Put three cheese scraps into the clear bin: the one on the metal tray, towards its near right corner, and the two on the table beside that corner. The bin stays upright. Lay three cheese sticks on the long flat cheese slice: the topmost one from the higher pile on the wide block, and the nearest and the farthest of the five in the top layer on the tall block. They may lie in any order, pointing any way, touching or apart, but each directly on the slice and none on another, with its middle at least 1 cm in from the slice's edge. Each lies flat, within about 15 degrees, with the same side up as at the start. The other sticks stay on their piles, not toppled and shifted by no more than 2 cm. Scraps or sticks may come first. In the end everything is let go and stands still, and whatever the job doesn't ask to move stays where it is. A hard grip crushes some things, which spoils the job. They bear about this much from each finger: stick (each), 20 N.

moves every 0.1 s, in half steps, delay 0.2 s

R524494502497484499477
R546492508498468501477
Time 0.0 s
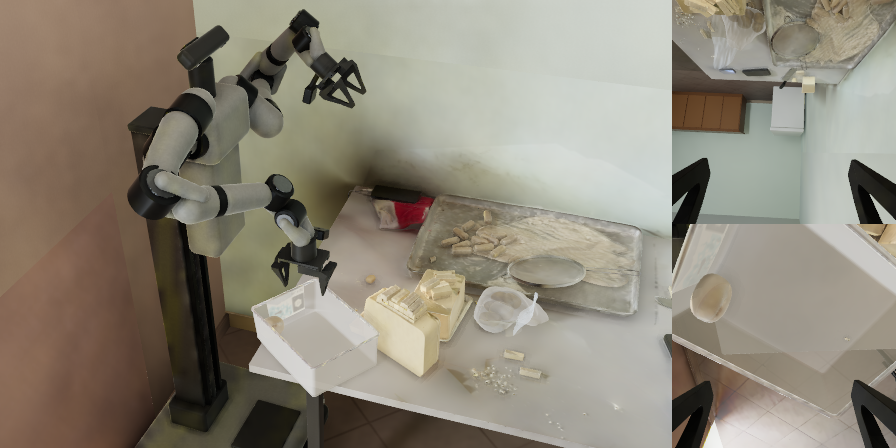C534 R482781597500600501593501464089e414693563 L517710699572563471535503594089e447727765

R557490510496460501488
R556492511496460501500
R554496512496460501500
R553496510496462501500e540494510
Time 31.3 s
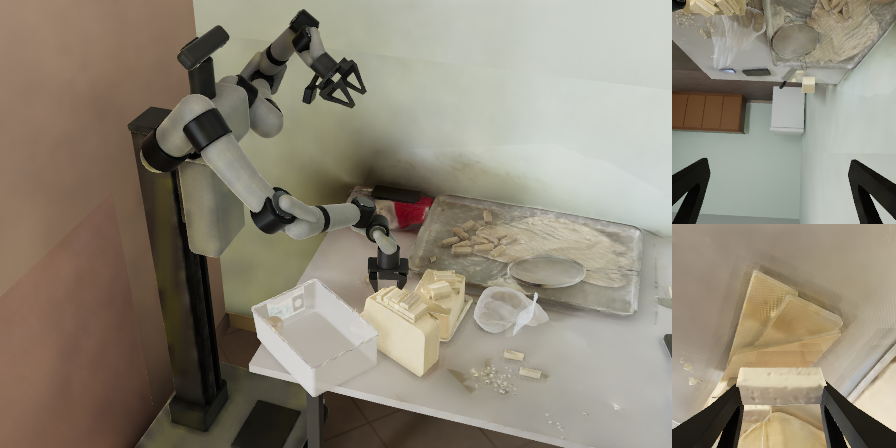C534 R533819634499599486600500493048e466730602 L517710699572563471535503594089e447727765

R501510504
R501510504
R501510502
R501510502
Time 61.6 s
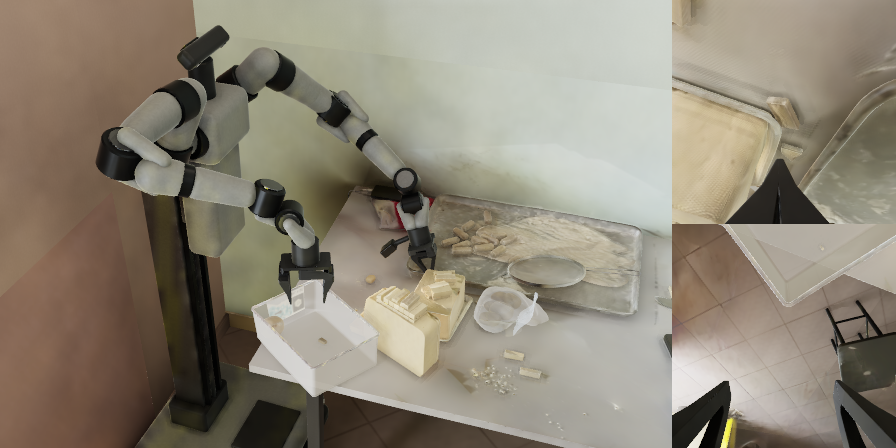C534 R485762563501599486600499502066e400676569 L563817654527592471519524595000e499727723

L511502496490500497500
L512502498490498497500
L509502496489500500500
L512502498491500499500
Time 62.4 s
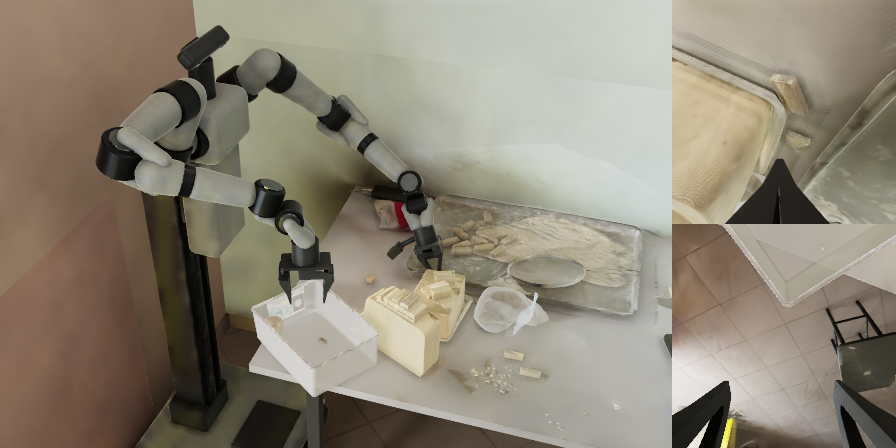C534 R485762563501599486600499502066e400676569 L568818653529587460520536591000e499730721

L502512499
L501510497
L502512499
L500512500
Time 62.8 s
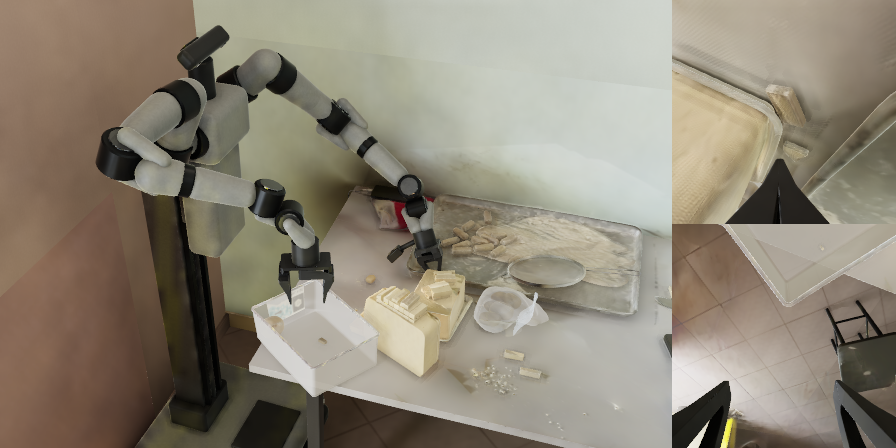C534 R485762563501599486600499502066e400676569 L568820653529587459520537591000e499731720

L500512500
L501512497
L501512497
L499506498
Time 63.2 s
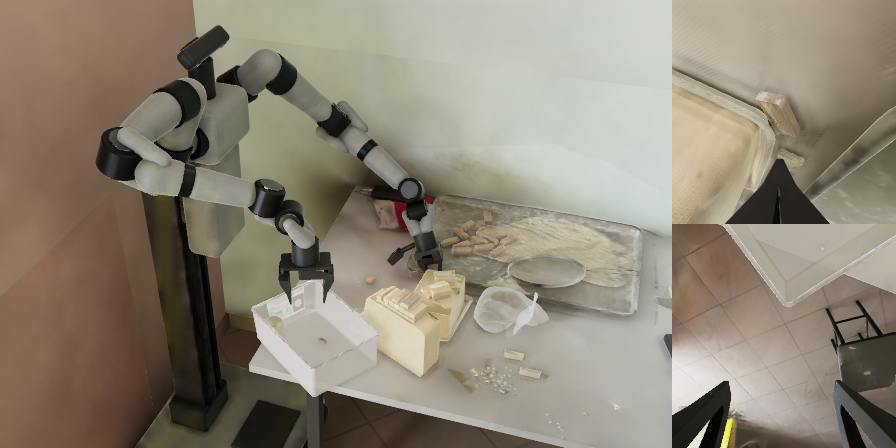C534 R485762563501599486600499502066e400676569 L569823653529586459519537591000e499733718

hold
hold
hold
L501504502
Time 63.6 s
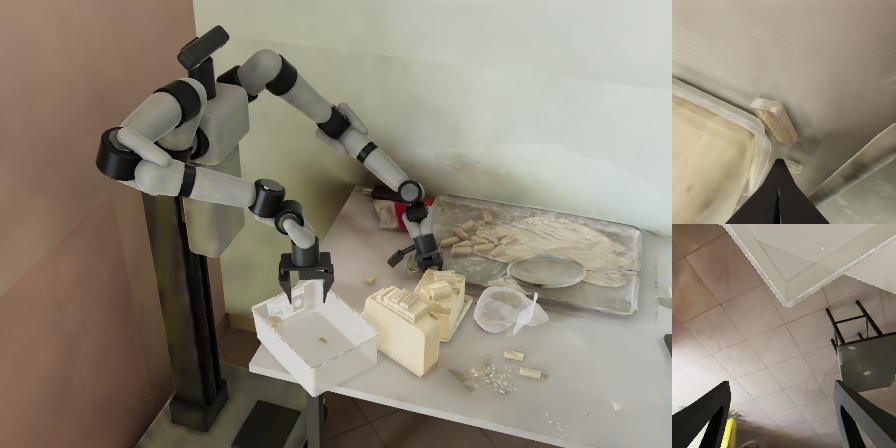C534 R485762563501599486600499502066e400676569 L569824653529586459519537591000e499733717

L500508506
L500508506
L500508504
L500508500
L498512501
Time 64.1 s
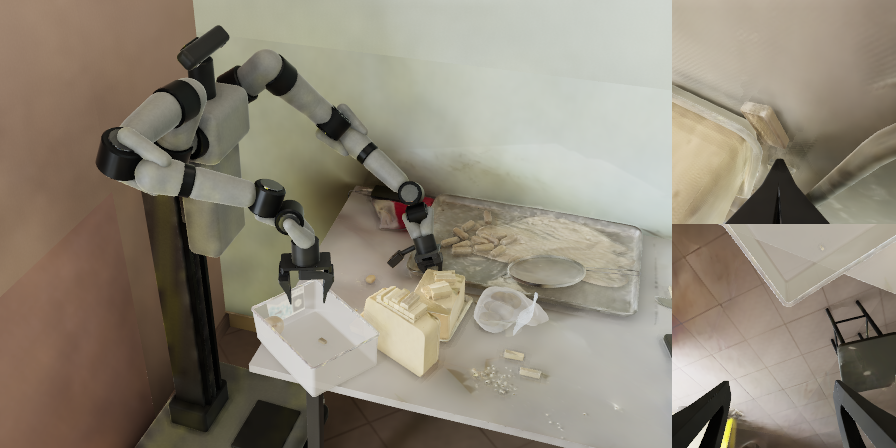C534 R485762563501599486600499502066e400676569 L569825654529586459519537591000e499734716

L498514501
L500514504
L498516507
L500500500500500500500
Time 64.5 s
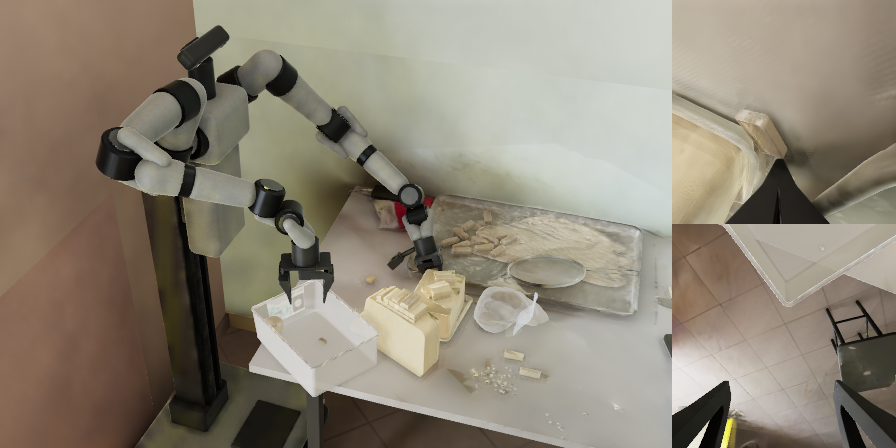C534 R485762563501599486600499502066e400676569 L569827654529586458520538590000e499735715

L500500500
hold
L499502503
L495504504
L493510509
L486512509
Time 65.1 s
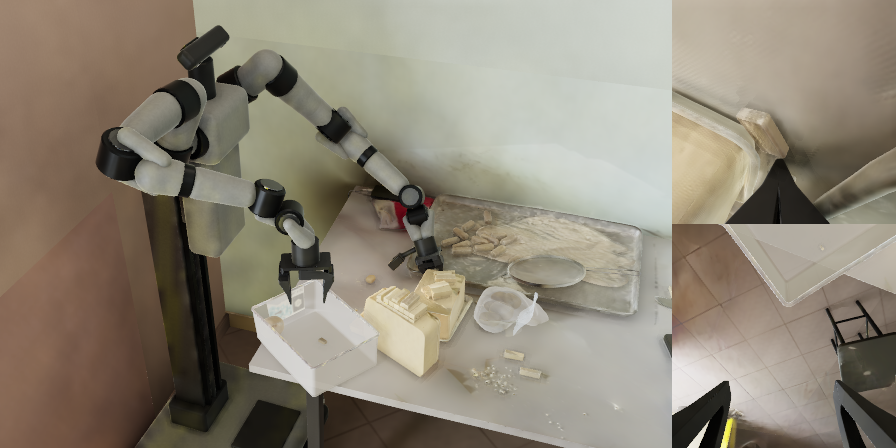C534 R485762563501599486600499502066e400676569 L569827653529585457520538590000e499735714

L481514512
L475514512
L473514513
L468514512
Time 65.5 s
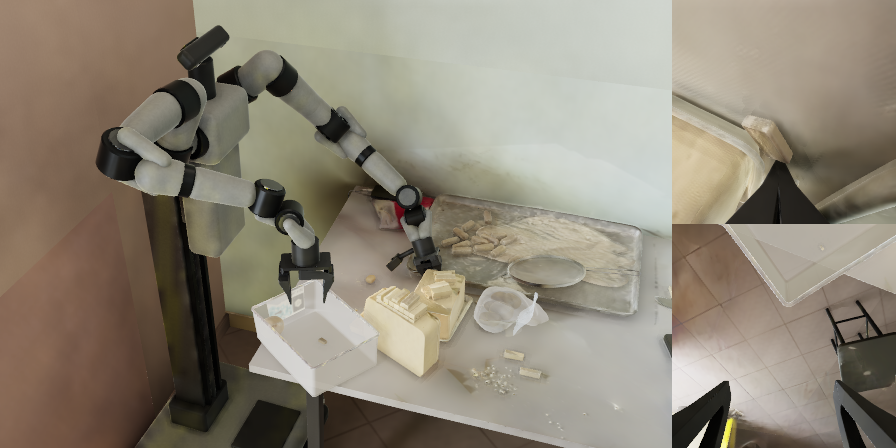C534 R485762563501599486600499502066e400676569 L568827653530585456521539590000e498735716

L466514513
L458514514
L453514516
L448514515
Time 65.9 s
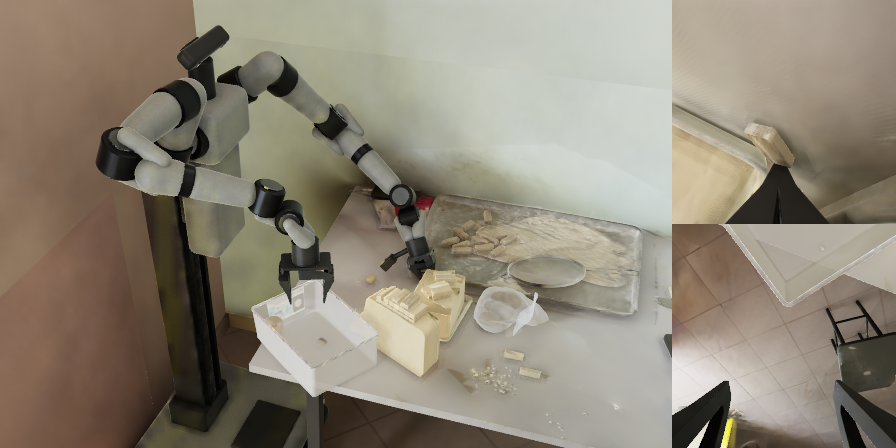C534 R485762563501599486600499502066e400676569 L564827653531584456521539590000e497735721

L448514515
L469492514
L490468512
L501466508513506501500
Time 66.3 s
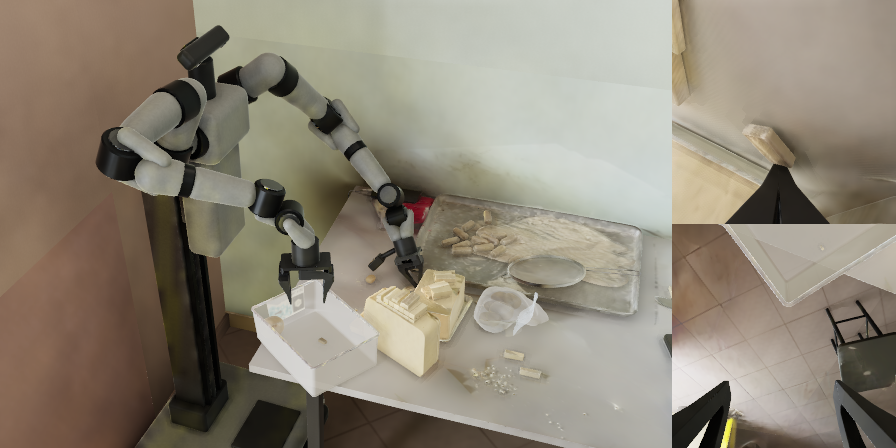C534 R485762563501599486600499502066e400676569 L555827653530585456521539590000e495734728

L503474501525514499500
L498478494529518498500
L492480486527520498500
L495480487527518498500
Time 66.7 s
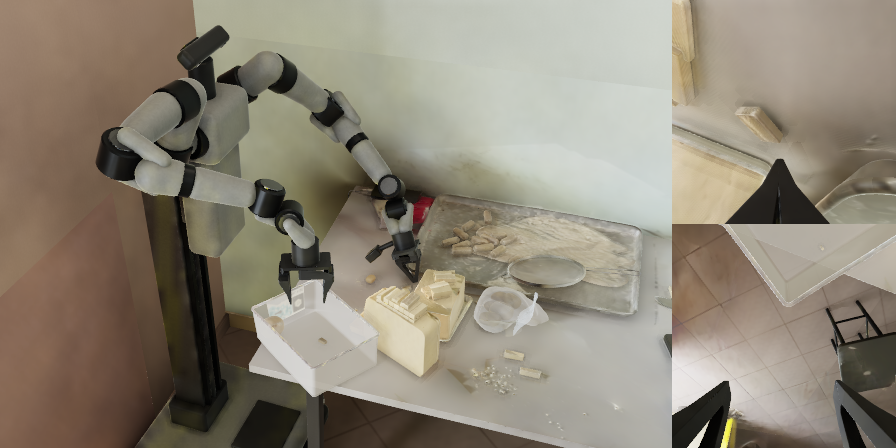C534 R485762563501599486600499502066e400676569 L553823656526590466525528593000e496729729

L498480490529518498500
L496482491530518499500
L496480491530518499500
L499484492516512498500
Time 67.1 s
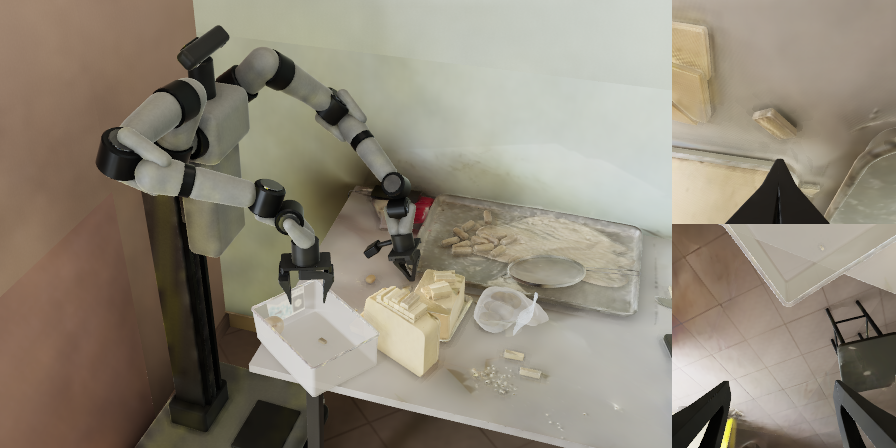C534 R485762563501599486600499502066e400676569 L551820654523595479536512593000e499726724

L503490492504504499500
hold
L500500504
L500500506
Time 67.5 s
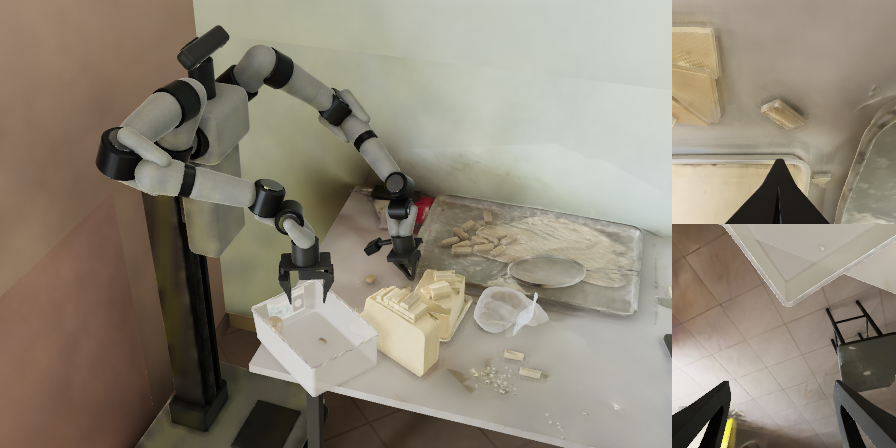C534 R485762563501599486600499502066e400676569 L551818652522597489543501590000e501724719

L501500504
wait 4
L499500503501484497530
L497500503501470497530
L496502500499464496522
L493508505499462498500
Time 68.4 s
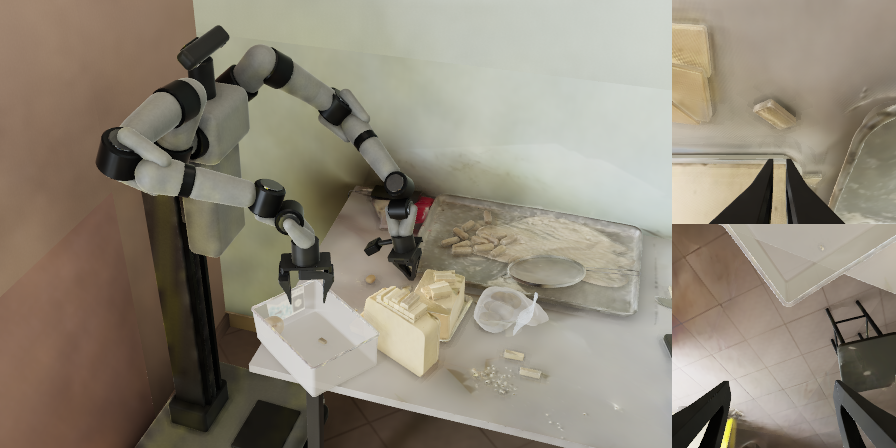C534 R485762563501599486600499502066e400676569 L551817652524597492537499593017e501724720

L492510507500462500500
L491508505500462500500
L491506504499462498500
L491506504499462498500
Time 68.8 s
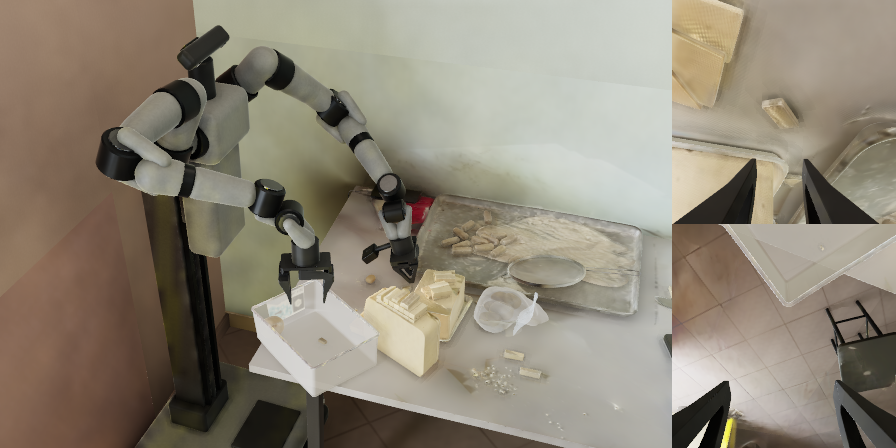C534 R485762563501599486600499502066e400676569 L551818653527596498511499599029e499727722

L491506505499462498500
L491506504500462500500
L491508504498466501500
L492510501497468499500
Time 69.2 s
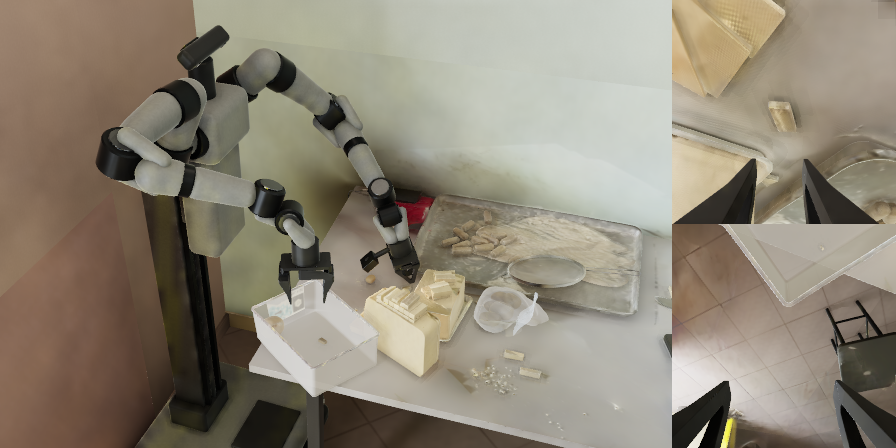C534 R485762563501599486600499502066e400676569 L550818654529595506484499599029e498730723

L492520495498482501500
L493526492
L495526493
L499522496
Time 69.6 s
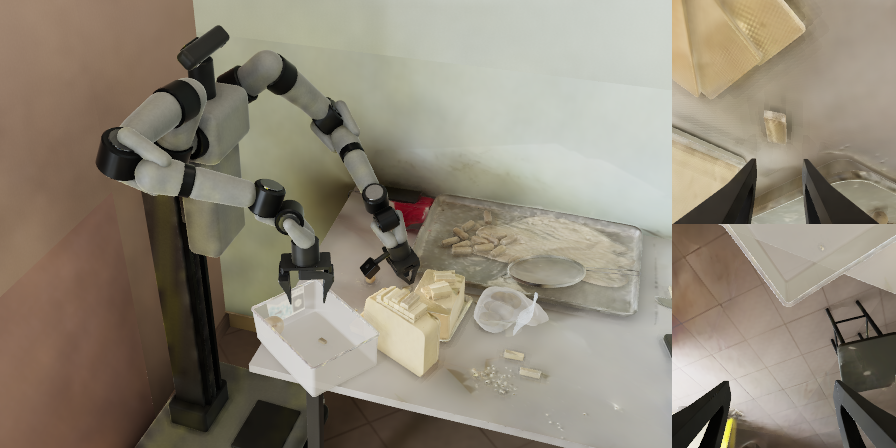C534 R485762563501599486600499502066e400676569 L549820655528595510467499595029e496733723

L500514494
L499512492
L500514494
L498516494
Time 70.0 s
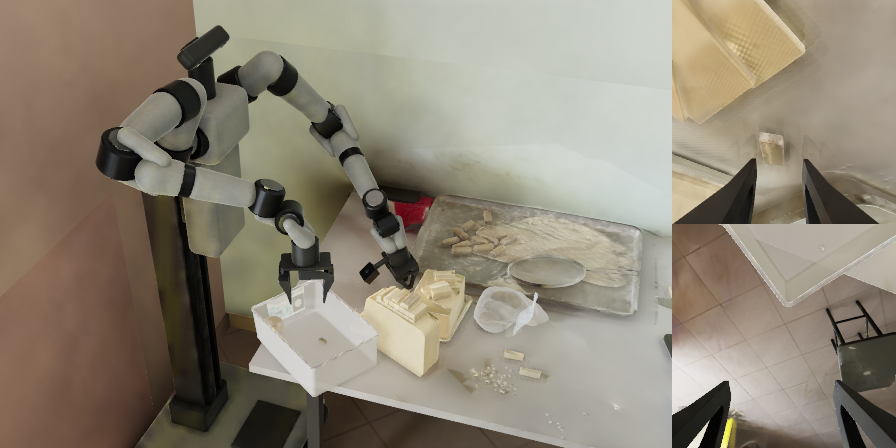C534 R485762563501599486600499502066e400676569 L549824655527596511467498594029e496735721

L498516494
L497512493
L497506493
L498506494
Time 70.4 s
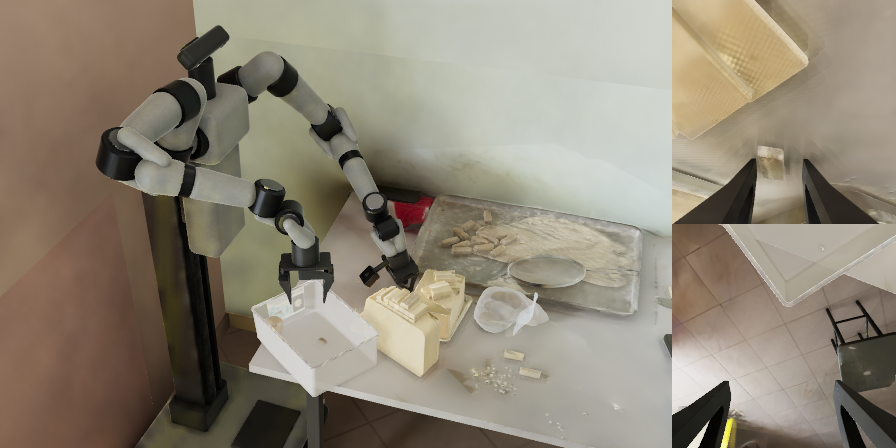C534 R485762563501599486600499502066e400676569 L549827655527596511467498594029e496736720

L498506494
L496506495
L496506495
L496506495
L497506497
L497504497
L495504498498500501495
L495506498498500501495
L495504498500500500492
L497504499500500500492
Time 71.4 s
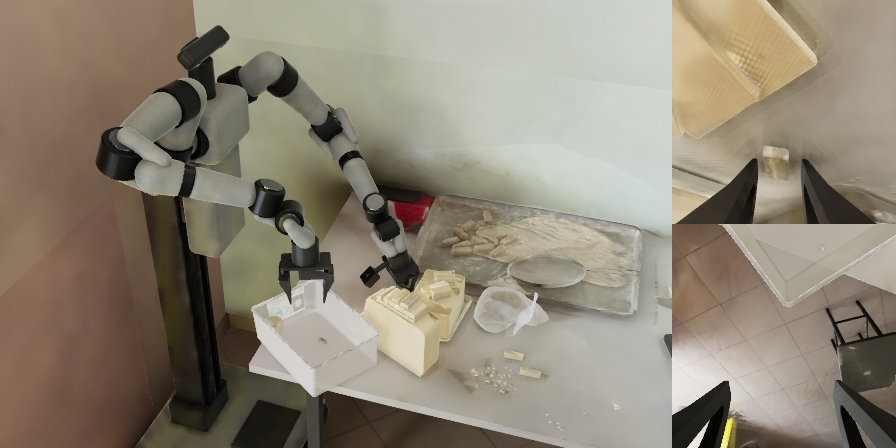C534 R485762563501599486600499502066e400676569 L549827654528596510467499594026e496737720

L497504499500498500492
L497502499498498501492
L497502499498498501494
L497502499498500501495
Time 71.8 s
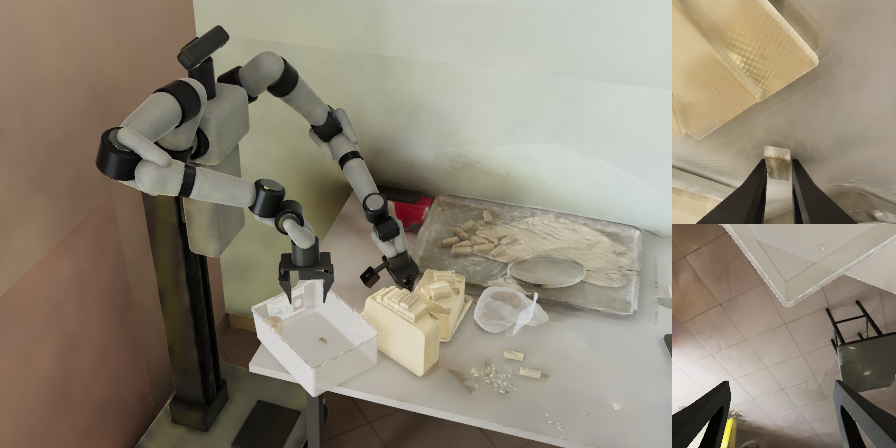C534 R485762563501599486600499502066e400676569 L549827654528595511467499594015e495737720

L497502499498500501495
L497502499498500501495
L497478499500500500506
L497454499
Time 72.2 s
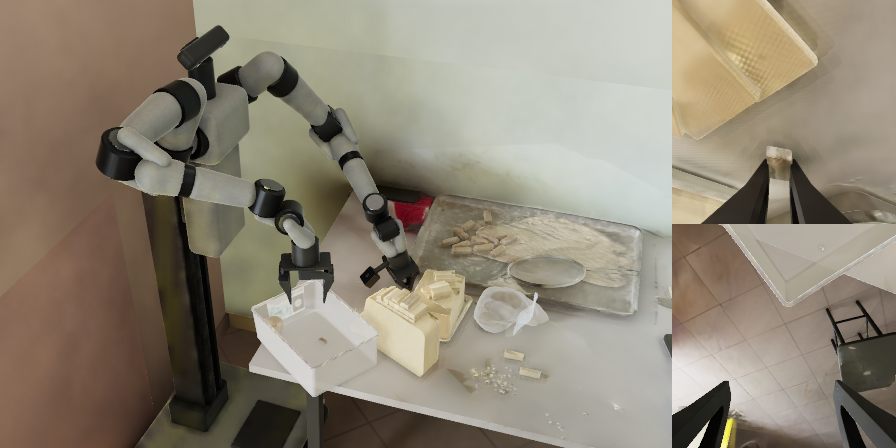C534 R485762563501599486600499502066e400676569 L549827654528595511467499594013e496736720

L485428493500514504500
L484412491502526506500
L478428487504532505500
L471450479502532506500
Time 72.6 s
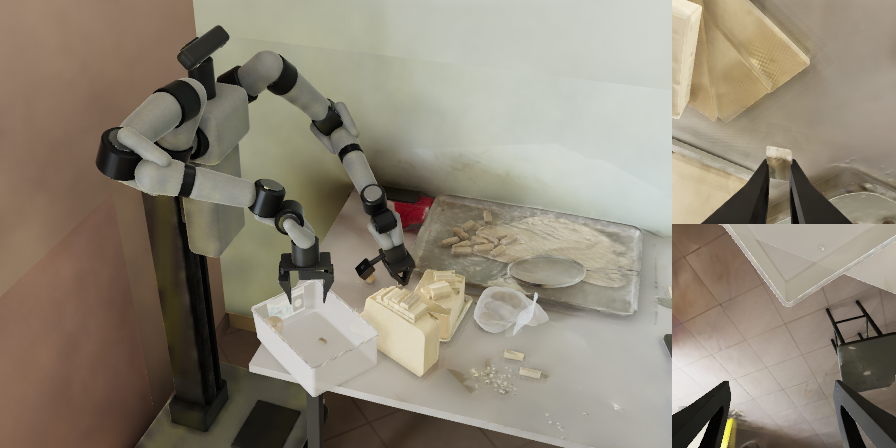C534 R485762563501599486600499502066e400676569 L545818652526596507474500597013e496733723

L456466470504532509500
L452470463504534509500
L475476473501520504500
L469474465500520504500
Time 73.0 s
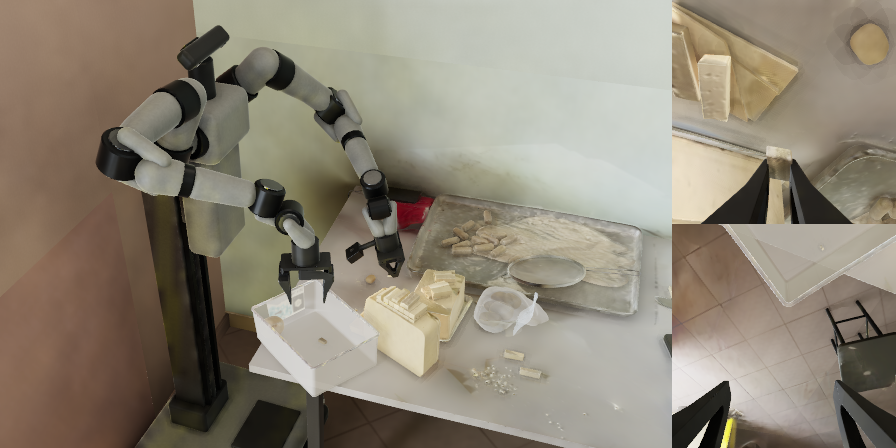C534 R485762563501599486600499502066e400676569 L538810647522598504498496600013e499726724

L457474461503528507500
L466476466500522506500
L466472462500522504500
L457472461502528506500
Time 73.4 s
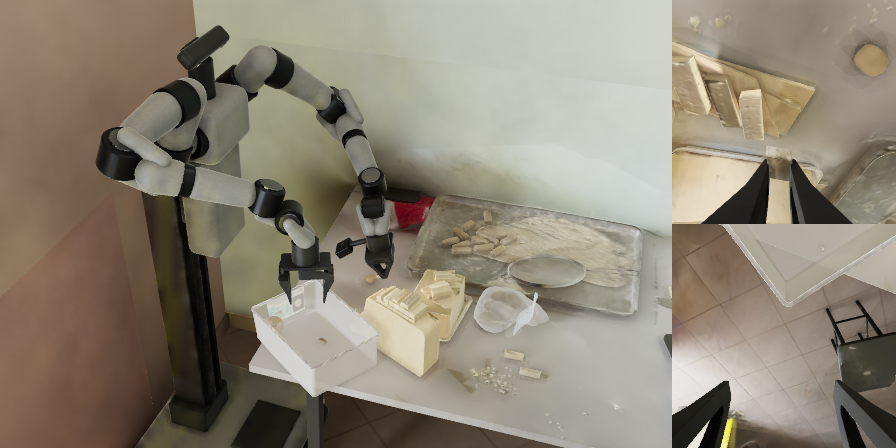C534 R485762563501599486600499502066e400676569 L532806642518598502513495599013e500725722

L466478468501522504500
L466476462500522504500
L457474461501530508500
L467478470500522506500
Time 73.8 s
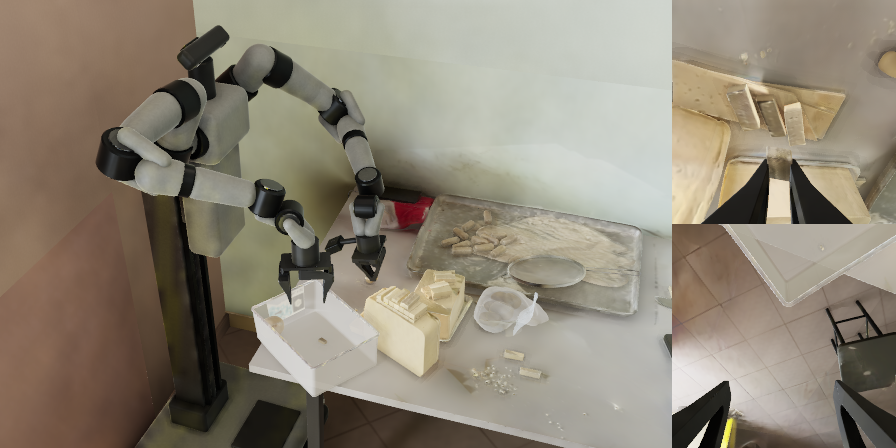C534 R485762563501599486600499502066e400676569 L524802633514599499531497595013e501724717

L472478466501522504500
L467482463504528505500
L458482445502526506500
L455480433500520504500
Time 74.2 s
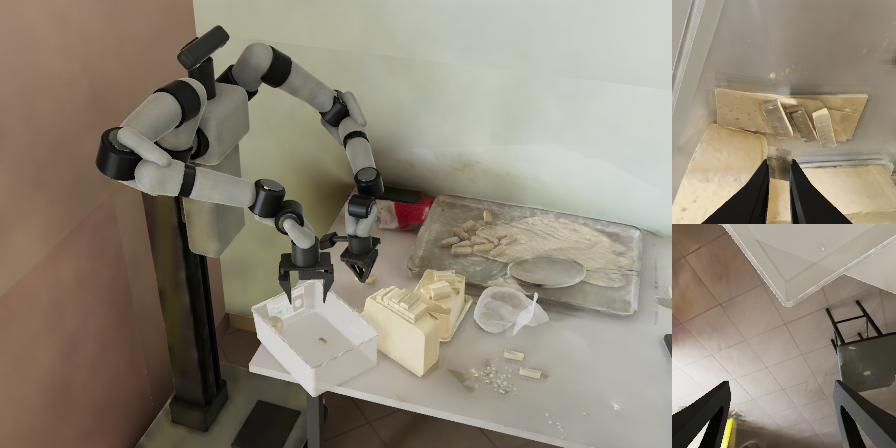C534 R485762563501599486600499502066e400676569 L518799628509600498545498589013e502723713

L462486446499514503500
L467492446501510502500
L469496441503508501500
L463496431501508502500e495494431
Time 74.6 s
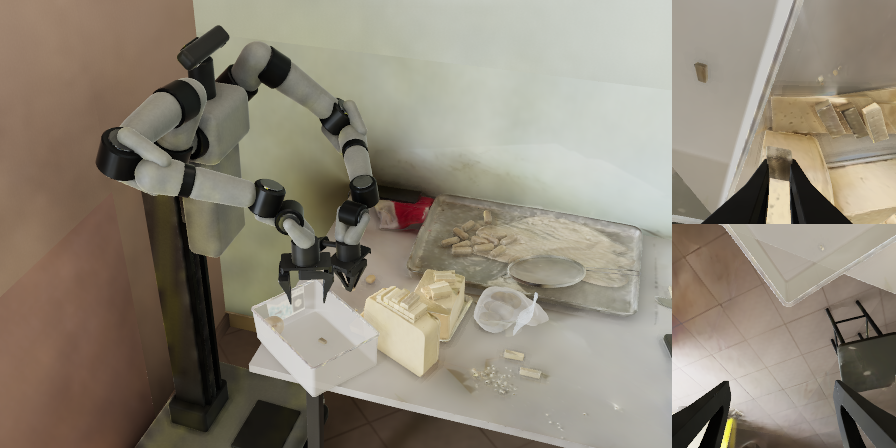C534 R485762563501599486600499502066e400676569 L509797616505600497558499581013e503724701

L471494453499506503500e498488456
L480508458498506501500
L483522451500506500500
L473530440501508502500
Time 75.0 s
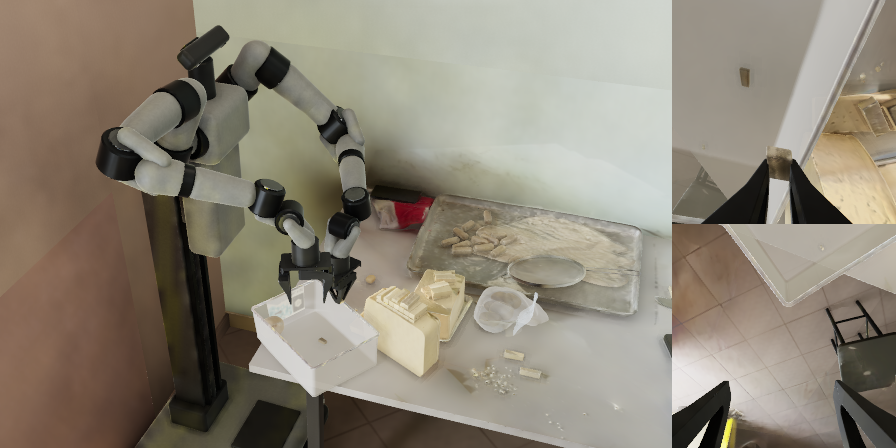C534 R485762563501599486600499502066e400676569 L502797606504600499563499578013e501724690

L469542452497506503500
L480558471
L489566489
L492544497
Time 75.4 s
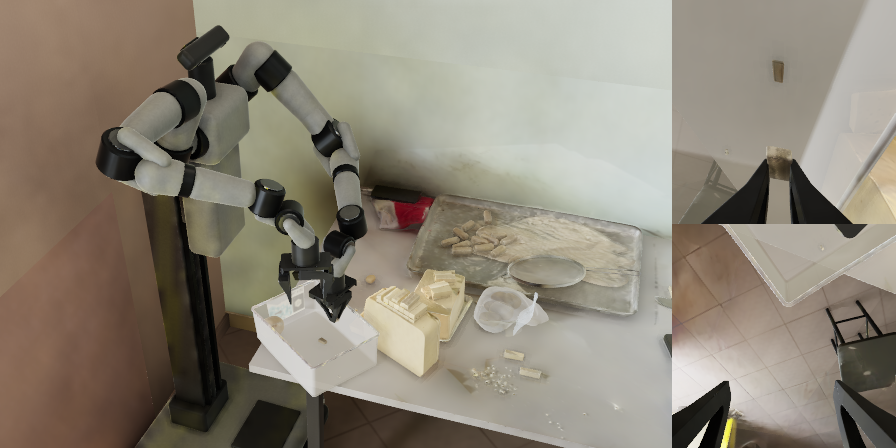C534 R485762563501599486600499502066e400676569 L499805596503600498565499576013e498728680

L489530493
L492528490
L496532495
L497528499
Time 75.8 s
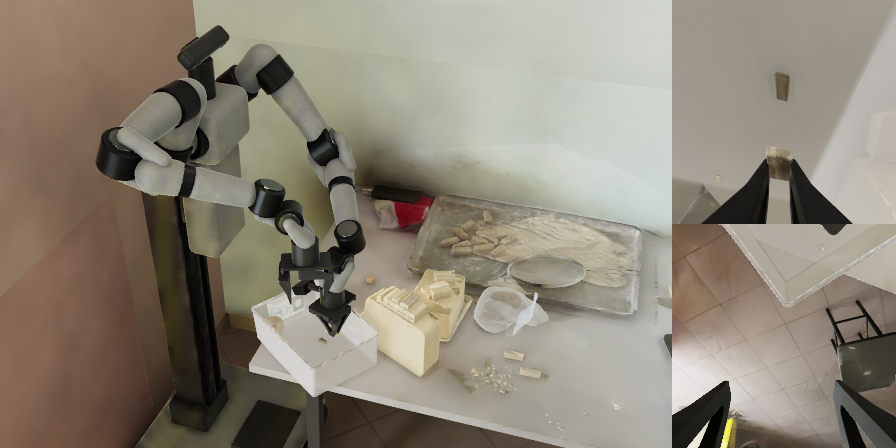C534 R485762563501599486600499502066e400676569 L499815596503600498564499576013e495732677

L496518495
L494514496
L496512495
L499512498
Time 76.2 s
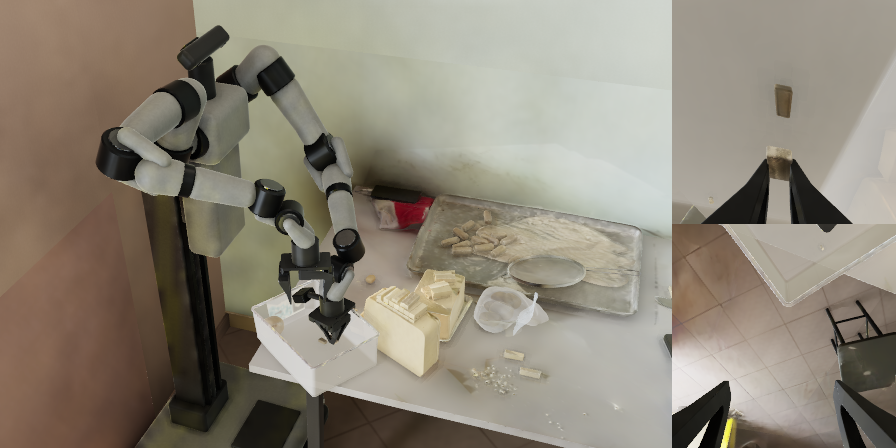C534 R485762563501599486600499502066e400676569 L498820596503600498564499576013e493734675

L497510497
L497510497
L497508497
L499504498
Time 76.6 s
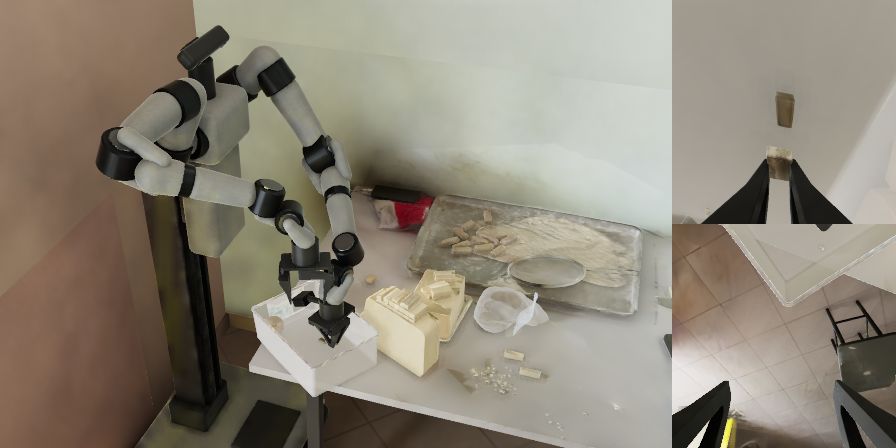C534 R485762563501599486600499502066e400676569 L498823596503600498564499576013e492735674

hold
hold
hold
hold
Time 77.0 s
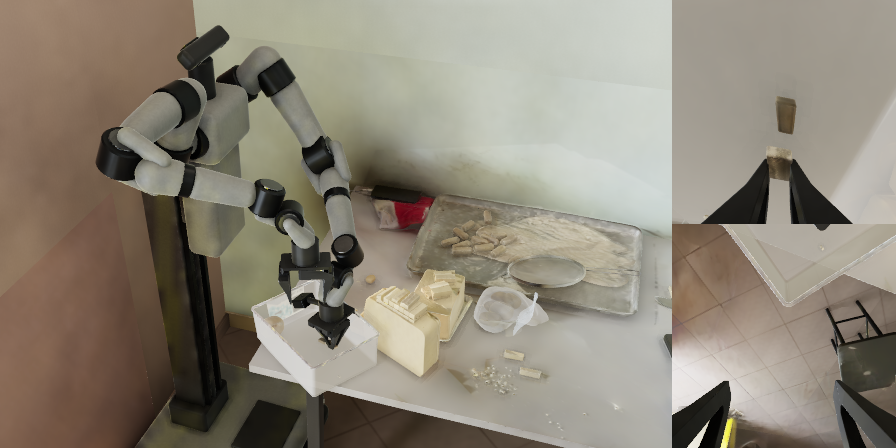C534 R485762563501599486600499502066e400676569 L498824596503600498565499576013e492735674

L499500498500502500514
L499500498500500500512
L499498498500500500507
hold
hold
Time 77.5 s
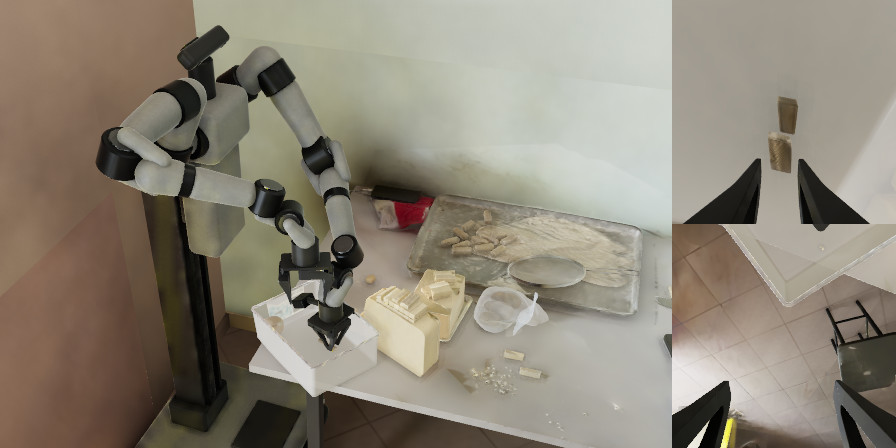C534 R485762563501599486600499502066e400676569 L498824596503600498565499576023e492735673

hold
L503452501
L503406501
L516382509
L526390524
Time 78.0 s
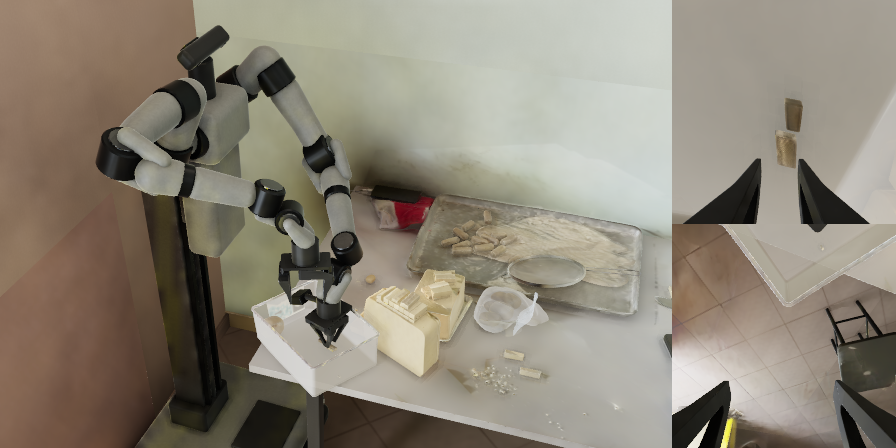C534 R485762563501599486600499502066e400676569 L496822596502600499565500576023e492735674

L539428552498492494500
L543458563495488493500
L546476575496486495500
L532490550499490496500
